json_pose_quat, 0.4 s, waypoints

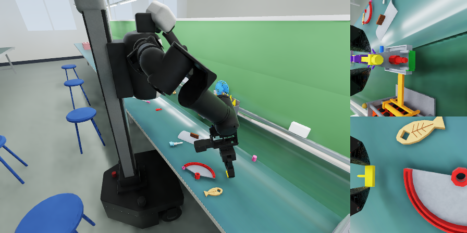R 301 -520 37, 24 -8 -97, 29 96 -1, 35. L 391 127 197, 10 -69 -72, 99 15 0, 25. Camera -78 -940 647, 23 83 -51, 96 -27 0
{"right": {"position": [0.301, -0.520, 0.037], "rotation": [0.124, 0.147, 0.981, -0.021], "gripper": 0.035}, "left": {"position": [0.391, 0.127, 0.197], "rotation": [0.285, 0.605, 0.702, -0.245], "gripper": 0.025}}

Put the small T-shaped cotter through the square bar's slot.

{"right": {"position": [0.305, -0.521, 0.051], "rotation": [0.129, 0.148, 0.980, -0.022], "gripper": 0.024}, "left": {"position": [0.394, 0.005, 0.271], "rotation": [0.404, 0.444, 0.748, -0.284], "gripper": 0.024}}
